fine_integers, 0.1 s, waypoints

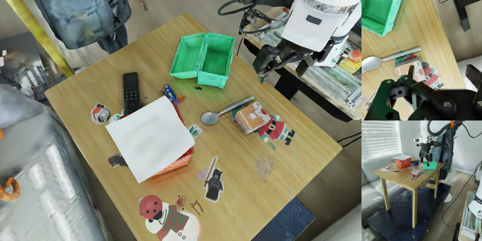R 484 68 99, 0 2 -100, -89 45 0, 88. Camera 873 178 550, -28 -34 -90, -77 64 0
48388,6798,9885,-16341,26663,223,8760

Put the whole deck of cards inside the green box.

54983,8457,7885,-19928,24300,33,8760
